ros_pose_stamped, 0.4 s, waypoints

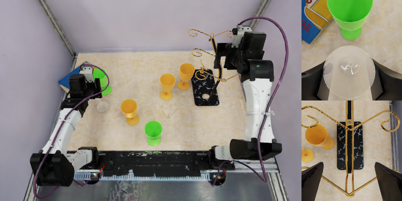R 364 -322 356, 83 0 -55, 0 -100 0, 86. L 335 304 181, 83 1 -55, 0 -100 -2, 55. Camera -162 -15 954, 48 3 -87, 1 -100 -3
right_pose: {position: {x: 0.3641, y: -0.3219, z: 0.3556}, orientation: {x: -0.882, y: 0.000, z: -0.472, w: 0.001}}
right_gripper: {position: 0.0857}
left_pose: {position: {x: 0.3349, y: 0.3039, z: 0.1806}, orientation: {x: -0.881, y: 0.005, z: -0.474, w: 0.008}}
left_gripper: {position: 0.0546}

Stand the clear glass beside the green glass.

right_pose: {position: {x: 0.3641, y: -0.3219, z: 0.3555}, orientation: {x: -0.882, y: -0.001, z: -0.472, w: 0.001}}
right_gripper: {position: 0.0868}
left_pose: {position: {x: 0.3362, y: 0.3039, z: 0.1711}, orientation: {x: -0.871, y: 0.002, z: -0.492, w: 0.003}}
left_gripper: {position: 0.0436}
